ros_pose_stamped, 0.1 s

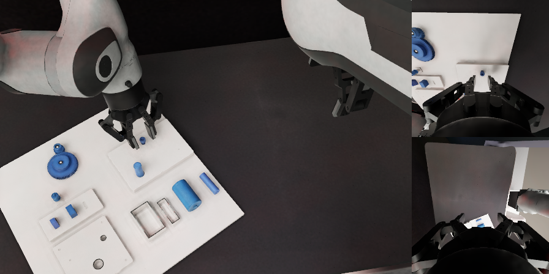R 339 -252 316, 2 -1 -100, -100 -3 -2, 85. L 474 35 57, -22 -11 -97, 43 -90 1, 32. Camera 1 -6 797, 51 -10 -85, -20 -98 0
right_pose: {position: {x: 0.3393, y: -0.2521, z: 0.3156}, orientation: {x: -0.717, y: 0.697, z: -0.012, w: 0.004}}
right_gripper: {position: 0.0849}
left_pose: {position: {x: 0.4743, y: 0.0349, z: 0.0572}, orientation: {x: 0.968, y: 0.216, z: -0.121, w: 0.031}}
left_gripper: {position: 0.0325}

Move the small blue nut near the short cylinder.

right_gripper: {position: 0.0850}
left_pose: {position: {x: 0.4834, y: 0.0385, z: 0.0647}, orientation: {x: 0.969, y: 0.214, z: -0.122, w: 0.029}}
